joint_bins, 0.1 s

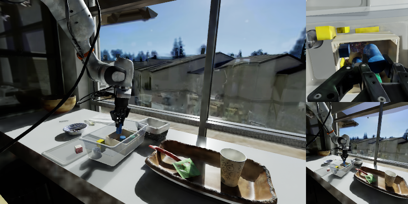R joints 20 22 -15 -121 19 141 81, 567 74 128, -3 12 -99, 100 0 -3, 30. Camera -13 -469 435, 84 49 -22, 50 -86 2

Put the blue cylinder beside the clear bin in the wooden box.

127 131 129 128 129 131 127 0
